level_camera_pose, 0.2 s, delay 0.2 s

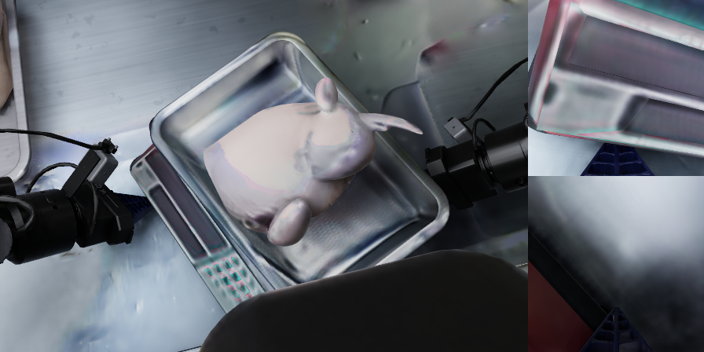R 211 751 195, -74 66 -9, 64 67 -38, 0. L -177 754 193, 66 65 38, 67 -29 -68, 0. Camera 767, 0 95 30, 100 0 0
R553688299426566491564567462000 L456689298566565538567471432000

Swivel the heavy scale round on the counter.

R549686291424565496560567457000 L458686306568563537565471430000
